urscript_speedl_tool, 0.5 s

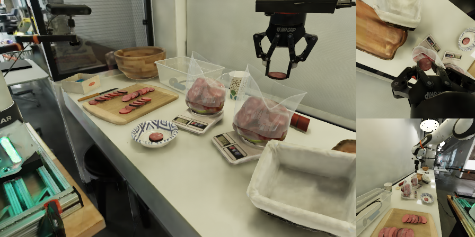R 246 176 567, -1 100 -1, -90 0 44, 46. Camera 416, -2 47 88, 100 3 0

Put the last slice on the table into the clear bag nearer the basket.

speedl(in_tool([0.013, 0.003, 0.063, -0.01, 0.00, 0.02]), a=5)
rq_move(223)
